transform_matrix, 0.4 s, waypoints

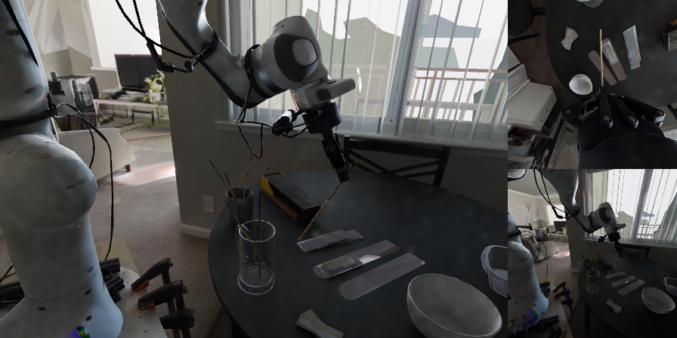R 556 -116 289, 21 -38 -90, 72 69 -12, 5. Camera 52 -504 562, 51 76 -39, 83 -56 1
matrix: -0.666 0.715 0.213 0.556 0.619 0.689 -0.377 -0.116 -0.417 -0.119 -0.901 0.289; gripper: 0.005

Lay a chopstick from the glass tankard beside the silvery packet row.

matrix: -0.514 0.836 0.191 0.598 0.829 0.542 -0.139 -0.126 -0.219 0.087 -0.972 0.240; gripper: 0.000
